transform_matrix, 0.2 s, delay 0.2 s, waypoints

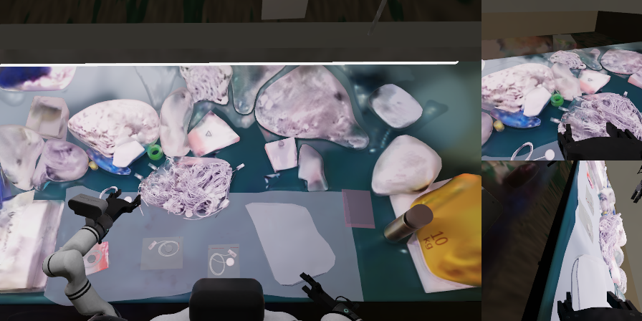R 163 -260 51, 65 57 -51, 50 19 85, 64. L 417 324 218, 77 -23 -60, -28 -96 1, 64. Camera 24 -42 1283, 44 0 -90, -1 -100 0
right matrix: -0.574 0.497 0.651 0.163 0.803 0.186 0.566 -0.260 0.160 0.847 -0.506 0.051; gripper: 0.064
left matrix: 0.581 -0.278 0.765 0.417 -0.156 -0.960 -0.231 0.324 0.799 0.015 -0.601 0.218; gripper: 0.064

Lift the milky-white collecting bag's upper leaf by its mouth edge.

right matrix: -0.572 0.501 0.650 0.167 0.804 0.187 0.564 -0.259 0.161 0.845 -0.510 0.055
